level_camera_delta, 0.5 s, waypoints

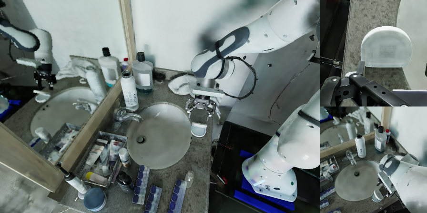R 198 649 510, -12 84 -53, -98 -1 21, 87. Camera 700, 0 73 68, 100 0 0

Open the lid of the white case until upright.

R505490500565501485501
